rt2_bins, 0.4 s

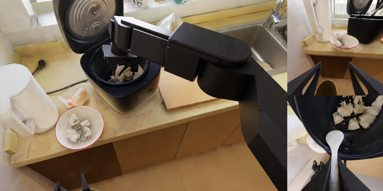R 583 35 228, -13 24 -96, -5 -97 -24, 16. L 307 253 89, 97 7 -24, 7 -100 0, 70. Camera 113 71 773, 54 -15 -83, -27 -96 0

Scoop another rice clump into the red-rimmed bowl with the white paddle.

0 135 121 117 136 136 128 255 128 128 128 128 128 128 75
